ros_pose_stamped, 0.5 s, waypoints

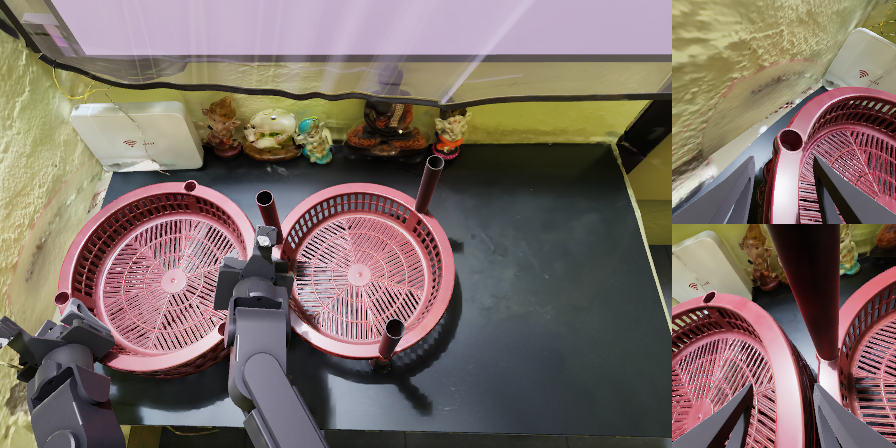R 526 -4 143, 80 23 -56, 4 -94 -33, 46. L 433 258 147, 76 49 -42, 62 -75 25, 45. Camera 266 -146 793, 44 2 -90, 1 -100 -1
right_pose: {position: {x: 0.5256, y: -0.0042, z: 0.1429}, orientation: {x: -0.882, y: 0.058, z: -0.441, w: 0.158}}
right_gripper: {position: 0.0460}
left_pose: {position: {x: 0.4327, y: 0.2576, z: 0.1473}, orientation: {x: -0.767, y: -0.346, z: -0.534, w: 0.080}}
left_gripper: {position: 0.0450}

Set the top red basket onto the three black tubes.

right_pose: {position: {x: 0.5267, y: -0.0077, z: 0.1413}, orientation: {x: -0.882, y: 0.062, z: -0.441, w: 0.156}}
right_gripper: {position: 0.0000}
left_pose: {position: {x: 0.4328, y: 0.2572, z: 0.1412}, orientation: {x: -0.771, y: -0.349, z: -0.528, w: 0.080}}
left_gripper: {position: 0.0000}
